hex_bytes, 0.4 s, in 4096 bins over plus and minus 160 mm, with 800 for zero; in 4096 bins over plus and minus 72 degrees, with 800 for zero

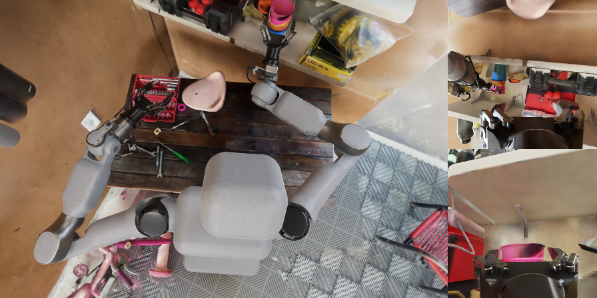R 213 702 744, 19 -43 88, 98 0 -21, 86. L -215 796 494, 65 0 76, -76 11 64, 87. Camera 1171, 0 95 30, 100 0 0

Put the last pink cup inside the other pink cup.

9908004C6800800800000800800800800800800000
